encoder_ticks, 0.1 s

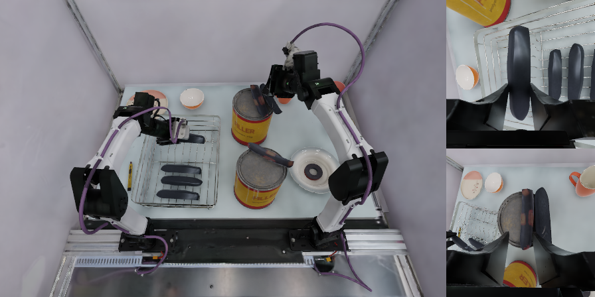R joints 15 100 103 -38 -11 16, 456 -140 304, 73 40 -55, 24 -91 -34, 42. L joints -5 90 77 -59 41 92, 336 192 190, 19 -67 -71, -93 11 -36, 37. Camera -176 11 953, 52 2 -86, 0 -100 -2
2213,3183,3225,1618,1917,2231,42,1990,3074,2930,1382,2511,3098,37

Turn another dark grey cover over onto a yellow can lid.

2235,3180,3246,1574,1782,2319,41,1983,2951,2805,1548,2567,3136,24
